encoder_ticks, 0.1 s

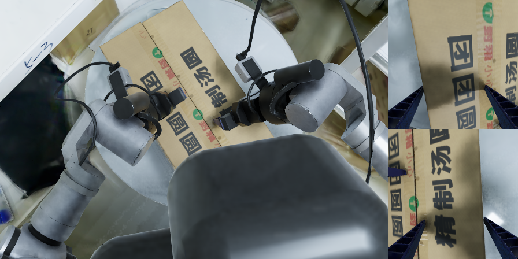R joints -15 -36 28 -109 -48 68 -72, 324 -103 168, 26 46 -85, 35 -87 -36, 103. L joints -20 25 -33 -108 23 76 25, 361 63 172, 37 -25 -89, 26 -89 36, 103. Camera 96 31 1196, 19 -4 -98, -18 -98 0
1875,1635,2364,806,1505,2817,1224,103,1819,2328,1671,817,2306,2916,2337,103

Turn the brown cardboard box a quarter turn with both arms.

1881,1644,2364,793,1519,2823,1249,102,1810,2327,1669,830,2309,2893,2353,103
